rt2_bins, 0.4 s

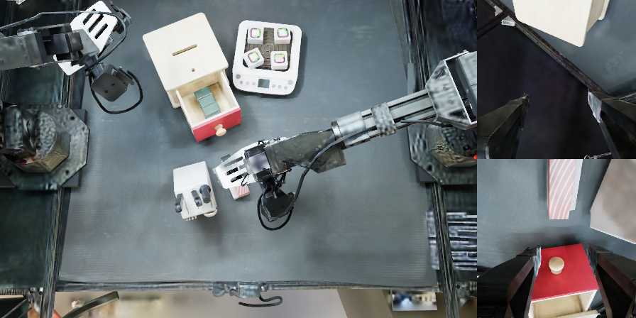R -63 20 105, 18 28 -94, -43 89 18, 42. L 164 247 248, 57 -32 -76, -36 73 -58, 52. Camera -282 14 964, 26 1 -97, -1 -100 -1

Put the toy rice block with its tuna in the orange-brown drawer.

0 114 121 115 133 128 128 91 128 128 128 128 128 128 49
